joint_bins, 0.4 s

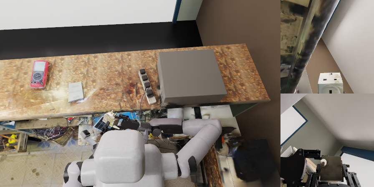R joints 57 50 -106 -120 -13 -34 -44, 233 76 384, 11 85 51, 65 -45 61, 48. L joints 62 16 5 -135 -94 25 -52, 227 99 373, 68 -45 58, -38 46 80, 50. Camera -4 -44 1218, 42 -2 -91, -7 -100 0

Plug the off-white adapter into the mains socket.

128 128 128 129 126 128 127 254 128 128 127 127 126 128 128 27
